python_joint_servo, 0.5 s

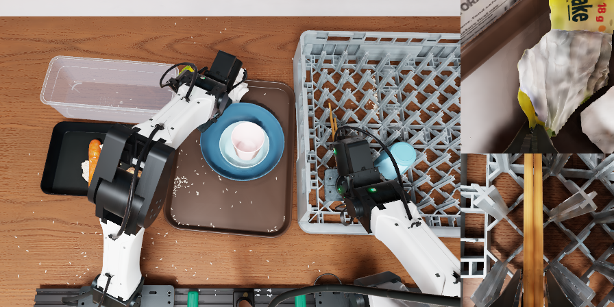R joints 16 71 33 -28 13 11, 263 -222 77, 44 -11 -89, -2 -99 12, 13. L joints -26 123 89 -40 -14 -70, 442 90 51, 34 12 -93, 69 -71 16, 0. Camera 16 29 913, 34 0 -94, 0 -100 0
right.servo_j([0.272, 1.236, 0.574, -0.485, 0.220, 0.184])
right.gripper.move(0.013)
left.servo_j([-0.450, 2.151, 1.554, -0.706, -0.239, -1.220])
left.gripper.move(0.000)

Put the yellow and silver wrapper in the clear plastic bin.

right.servo_j([0.280, 1.167, 0.691, -0.646, 0.224, 0.179])
right.gripper.move(0.028)
left.servo_j([-0.428, 2.058, 1.592, -0.796, -0.186, -0.919])
